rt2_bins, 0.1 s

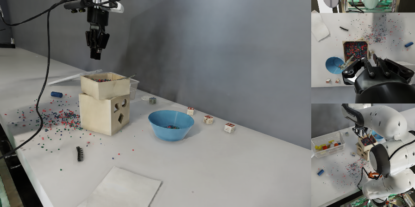R 429 -51 274, -12 1 -99, -1 100 1, 28. Camera 64 -744 360, 68 66 -33, 71 -70 6

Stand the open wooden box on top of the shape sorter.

0 128 128 128 128 128 128 174
